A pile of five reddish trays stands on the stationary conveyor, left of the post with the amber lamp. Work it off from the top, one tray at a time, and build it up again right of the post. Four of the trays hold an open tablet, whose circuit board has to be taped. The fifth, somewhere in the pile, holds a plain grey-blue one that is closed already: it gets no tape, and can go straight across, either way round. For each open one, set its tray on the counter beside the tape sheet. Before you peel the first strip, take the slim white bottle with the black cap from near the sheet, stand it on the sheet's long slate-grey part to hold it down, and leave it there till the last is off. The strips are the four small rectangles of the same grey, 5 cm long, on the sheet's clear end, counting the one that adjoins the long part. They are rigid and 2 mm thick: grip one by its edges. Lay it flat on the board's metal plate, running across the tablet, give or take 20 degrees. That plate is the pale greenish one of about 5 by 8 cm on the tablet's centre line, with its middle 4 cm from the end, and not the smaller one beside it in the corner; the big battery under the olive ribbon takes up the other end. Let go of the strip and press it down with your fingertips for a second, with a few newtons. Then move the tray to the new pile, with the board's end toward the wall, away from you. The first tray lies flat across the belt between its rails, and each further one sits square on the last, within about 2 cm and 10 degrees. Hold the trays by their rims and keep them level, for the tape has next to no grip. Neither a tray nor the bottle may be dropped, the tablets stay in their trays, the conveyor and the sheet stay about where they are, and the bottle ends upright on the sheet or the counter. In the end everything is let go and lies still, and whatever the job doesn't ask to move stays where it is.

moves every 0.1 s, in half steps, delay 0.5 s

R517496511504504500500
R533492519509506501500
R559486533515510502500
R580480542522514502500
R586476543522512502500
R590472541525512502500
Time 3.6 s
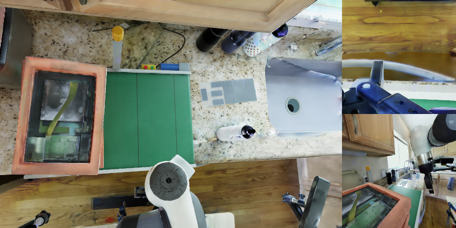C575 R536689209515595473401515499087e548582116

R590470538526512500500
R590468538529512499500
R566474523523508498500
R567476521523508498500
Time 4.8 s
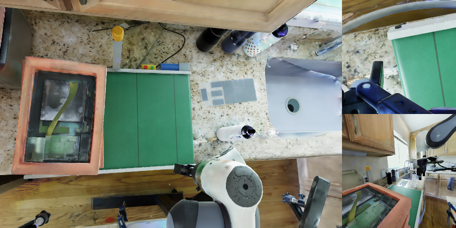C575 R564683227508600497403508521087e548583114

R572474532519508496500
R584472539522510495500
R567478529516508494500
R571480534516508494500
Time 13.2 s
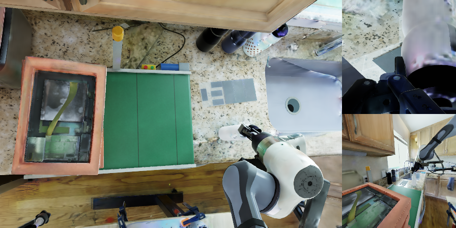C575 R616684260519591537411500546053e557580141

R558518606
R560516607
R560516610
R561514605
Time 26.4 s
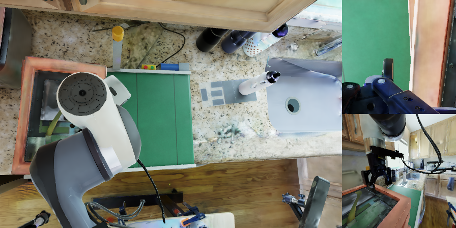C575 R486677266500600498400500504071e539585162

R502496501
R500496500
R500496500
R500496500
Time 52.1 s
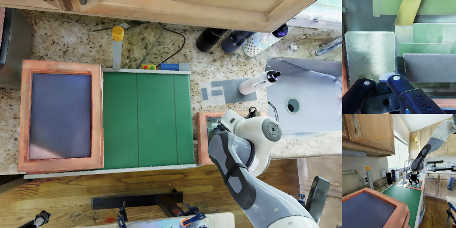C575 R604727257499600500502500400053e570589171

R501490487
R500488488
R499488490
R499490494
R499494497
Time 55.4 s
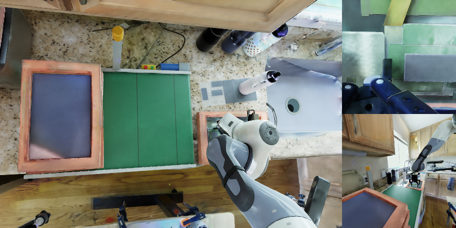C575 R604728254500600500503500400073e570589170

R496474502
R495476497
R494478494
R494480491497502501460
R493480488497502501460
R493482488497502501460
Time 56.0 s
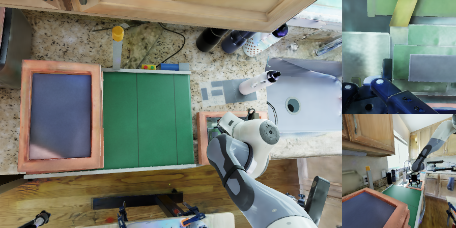C575 R604728256500600501503501400073e570589170

R493482488497502501460
R492482490497502501463
R494486491499502502469
R494492494499502502486
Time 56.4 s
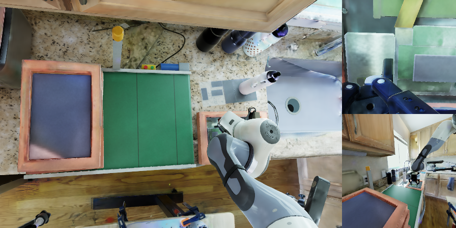C575 R605727256501600501504501400072e570589170

R496500495
R495506497
R495506497
R496506500
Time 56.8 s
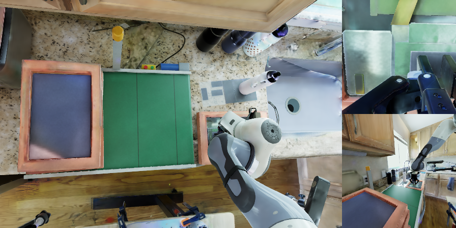C575 R605726256501600500503500400014e569589170

R499504502
R500502504
R500502504
R502508504
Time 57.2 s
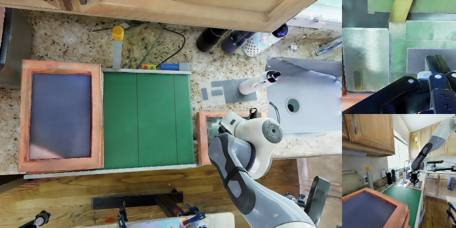C575 R604724255501600499503499400000e568588169

R502514504
R502514504
R502520504
R503524507
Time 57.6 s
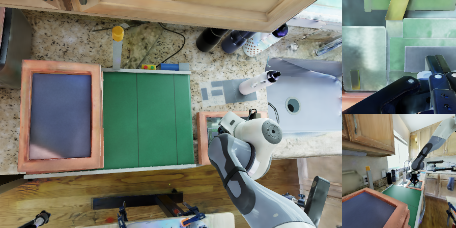C575 R604725255500600499502499400000e568588169

R505524508
R505526508
R505526508
R505522508
R506518509
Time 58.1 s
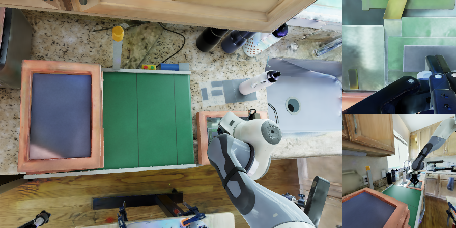C575 R603725254500600499502499400000e568588169

R507514507
R507514507
R507514507
R507514507
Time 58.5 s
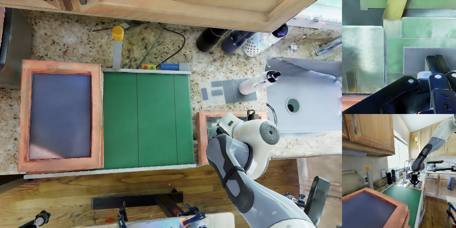C575 R603727254499600499502499400000e569589169

R507514507
R507514507
R507514507
R507514507
R507514507
R507514507
R507514507
R507514507
R507514507
R507514507
R507514507
R507494507
R507474507
R525448490501498498514
R543422470501498498511
R562428444500498500540
R570440424499500502540
R569460414499500502540
R546476428497498501528
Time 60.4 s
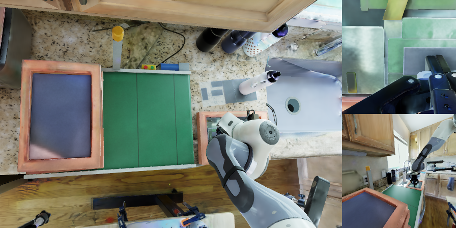C575 R603727254500600500502500400000e569589169

R541482429497498501514
R541484431
R547482430
R541480439
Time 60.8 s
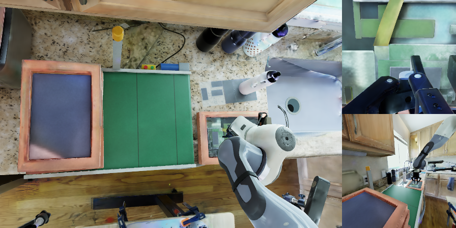C575 R613720250501600501501501400033e568587165

R528494452
R515506465
R507514474
R506518480
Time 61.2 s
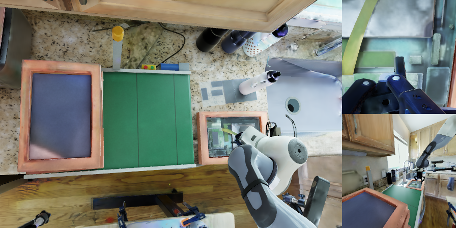C575 R621720241501600500501500400054e569586162

R508518484
R509514487
R508514491
R507514493
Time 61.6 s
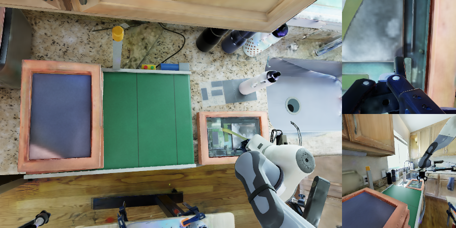C575 R626721235501600499501499400054e570585160

R504514493
R504516493
R504512493
R504506493
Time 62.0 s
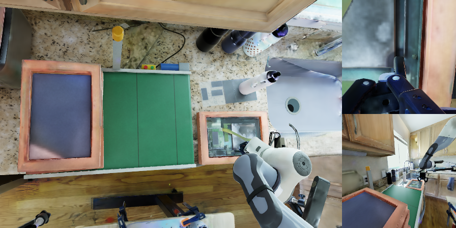C575 R627724233501600500501500400054e571586161

R506500494
R506496494
R506494494
R506494494
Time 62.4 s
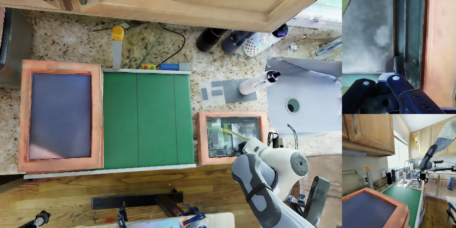C575 R627727233501600500501500400054e572587162

R503494495
R501494498
R498494499
R497494501
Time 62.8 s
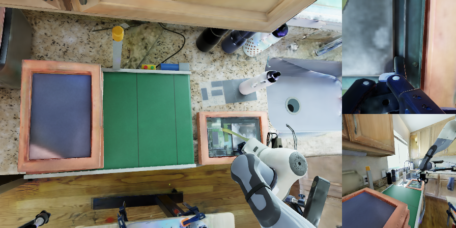C575 R627728233500600500501500400054e573587163

R497494501
R497494501
R498494499
R498496499
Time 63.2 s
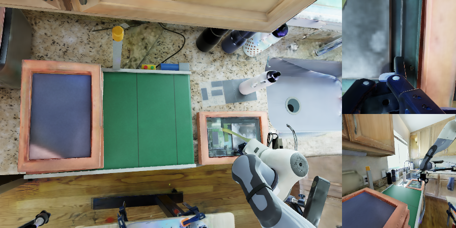C575 R628728232500600500502500400054e573587163

R497498498
R497500498
R497500498
R497500498
R497500498
hold
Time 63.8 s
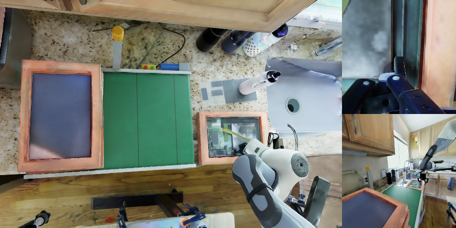C575 R628728232501600501502500400054e572587162

hold
hold
R498500499500500500460
R498500499500500500460
R498500499500500500460
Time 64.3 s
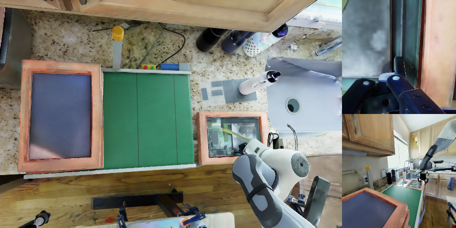C575 R628728232500600500502500400054e572587162

R500500500500500500464
R499500502500500500475
R499500502500500500475
R499500502500500500475
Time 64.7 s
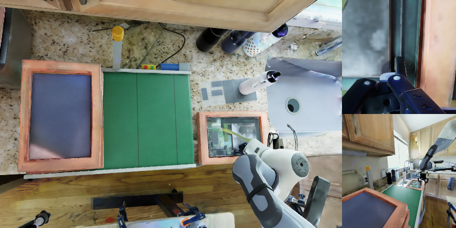C575 R628727232500600500502500400053e572587162

hold
hold
hold
hold
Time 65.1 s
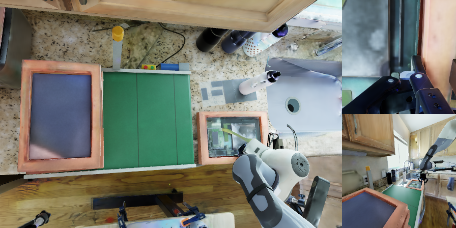C575 R627727232500600500502500400025e572587162

R499490502
R499480502
R499450502
R501420503
R504380505
R508348510
R510354511
R508372510505500496490
R509418508
R509458508
R512482510
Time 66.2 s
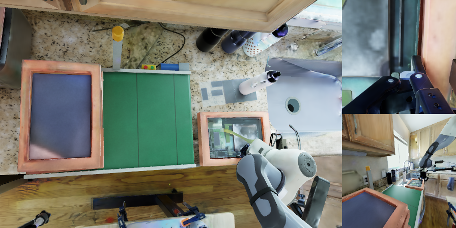C575 R626719231499600498502498400025e568584158

R514494511
R514494511
R514494511
R514494511
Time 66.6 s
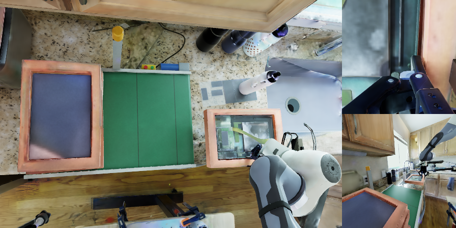C575 R626702231500600499502499400025e560581150

R514494511
R512496510
R510500506
R505504503
R502504501
R499504502
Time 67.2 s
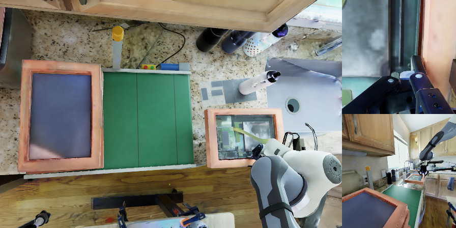C575 R626701231500600499502499400025e559581149

hold
hold
hold
hold
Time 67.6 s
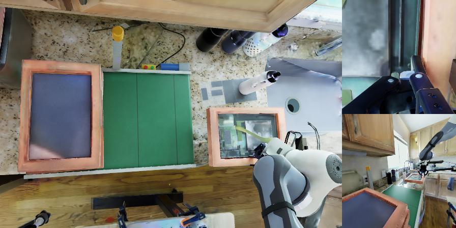C575 R627700232500600500502500400025e560581150

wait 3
R479498499500506500490
R456496498500510500490
R428496497500516500490
R406494492500522500490
R391490485499524497490
R417488481500518496490
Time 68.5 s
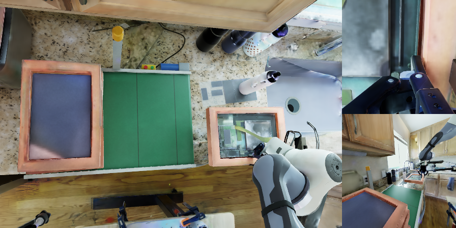C575 R627701232500600500502500400025e560581150

R419486479500520496490
R417488481500524496490
R407490486500528496490
R420492484500522496490
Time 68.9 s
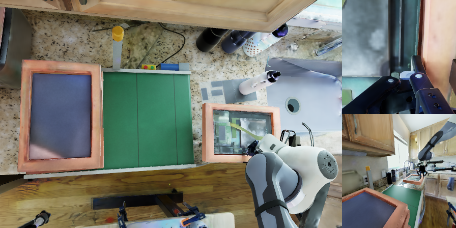C575 R619701235498600500495500400025e558581149

R417492489500524496490
R416492494500528496490
R410494497500534496490
R429494495500528496490
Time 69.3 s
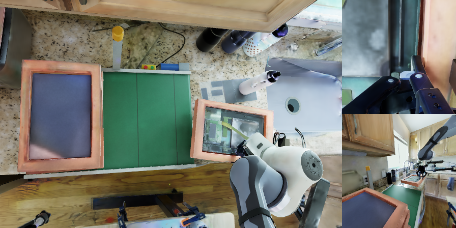C575 R607700235498600500486500401025e553580145

R429494500500530496490
R429494504500534496490
R426494508499536494490
R419496512499538494490
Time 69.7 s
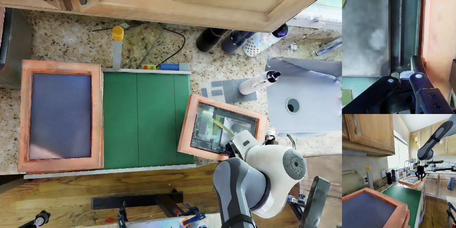C575 R594700236498600500474499403025e548580142

R414494516499540494490
R420494518502540494490
R423492524502540494490
R422490529502542494490
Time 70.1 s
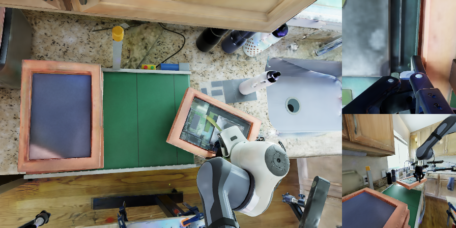C575 R582700239497600500460499408025e545580140

R430490529500540496490
R426492534500540496490
R425498540499540497490
R429502540498538499490
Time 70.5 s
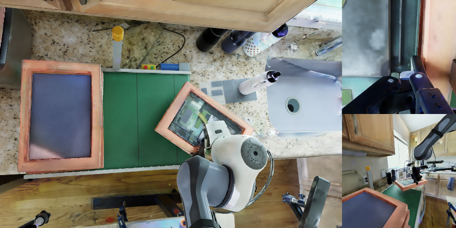C575 R569700242498600500443498418025e543580140

R426504545498540499490
R427506548498540499490
R435506546497538498490
R434506551498538496490
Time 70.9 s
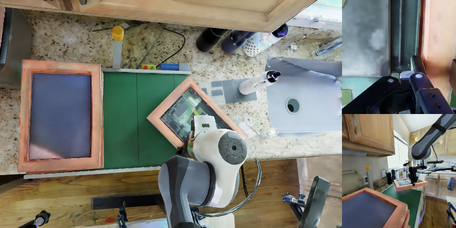C575 R557699247499600501428500430025e541580141

R435506553499540494490
R443506549497536493490
R441506552499536494490
R438506556498540496490
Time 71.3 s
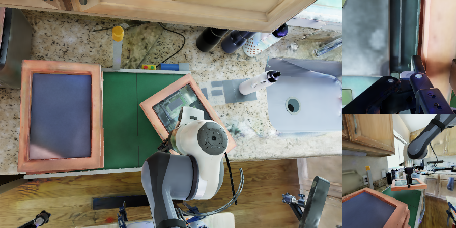C575 R546698252498600501417499444025e542580144

R446506551498536496490
R444510554496536495490
R441516555496538495490
R450516549496534495490
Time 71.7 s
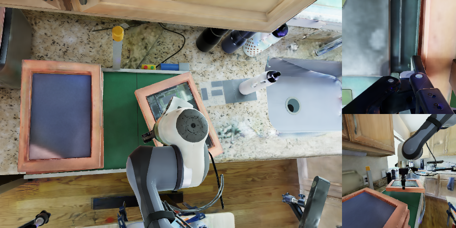C575 R534699259498600501407498464025e544581151

R464532534496524495490
R483544523497516493490
R497548512497510493490
R502544511500506493490
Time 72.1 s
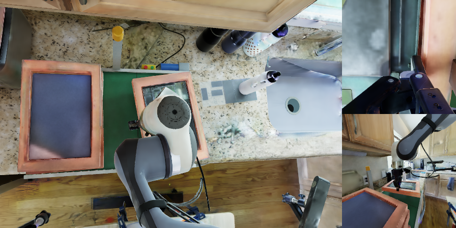C575 R524699267498600502402498483025e547583159

R505538510500504493490
R506528509500504493490
R506522506500502493490
R506518506503502492490
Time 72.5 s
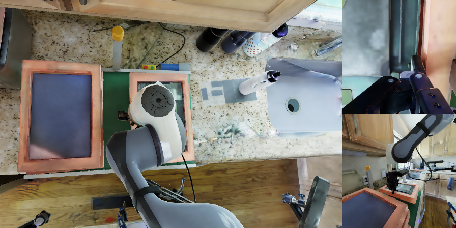C575 R517703271497600500400497495025e550586168

R506518506503502492490
R507520504503502492490
R508520503501500491490
R509516501500500493490
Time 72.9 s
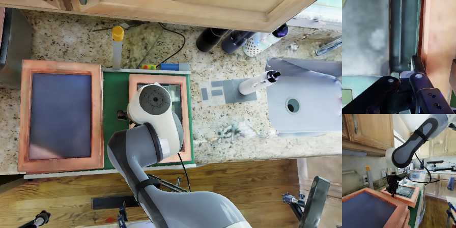C575 R517709272497600499400497497025e552588172

R509514501500500493490
R509512501502500494490
R509512501502500494490
R509512501500500493490
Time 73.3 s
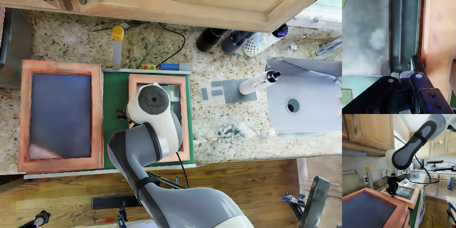C575 R516711273497600500400497497025e553589174

R508510498500500493490
R506508499
R503504499
hold
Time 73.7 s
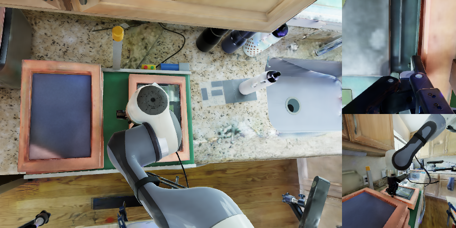C575 R516712273497600500400497497025e553589174

hold
hold
hold
R500496500500500500514
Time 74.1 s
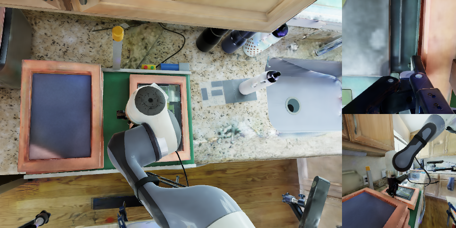C575 R517713273500600500400500497025e553589175

R500498500500500500511
R500496500500500500511
hold
R500502493
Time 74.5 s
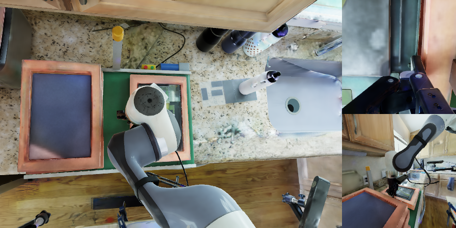C575 R517713273500600500400500497025e553589175

R502504489
R502504489
R501504491
R501504491
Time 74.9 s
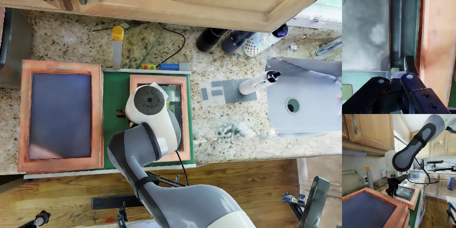C575 R517713274500600501400500498036e553589175

R500504493
R499502494
R499478497
R498456499
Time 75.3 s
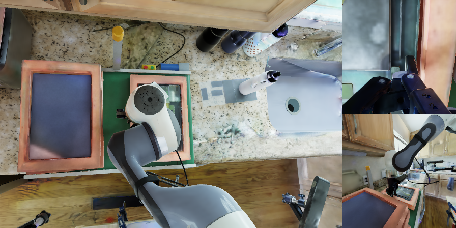C575 R517712274501600501400501498035e553589175

R500410500
R500370500
R500338500
R500324500
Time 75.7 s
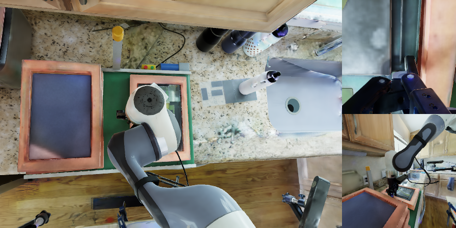C575 R518713273501600500400501498035e553589175

R476336497
R450354497
R421406497498498506511
R403450500498498506511
